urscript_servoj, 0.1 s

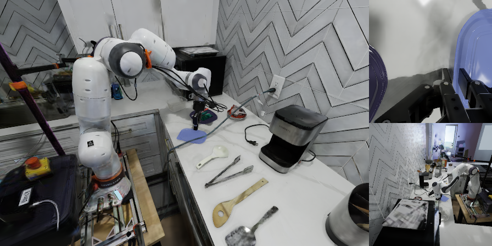R joints -1 14 15 -113 -13 108 -113, 505 72 17, -27 -25 -93, -68 -64 37, 18. Camera 115 -564 573, 36 74 -57, 89 -45 -2
servoj([-0.0147, 0.2390, 0.2547, -1.9757, -0.2344, 1.8839, -1.9775])
rq_move(204)

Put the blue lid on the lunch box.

servoj([-0.0107, 0.2546, 0.2535, -1.9572, -0.2401, 1.8694, -1.9733])
rq_move(254)
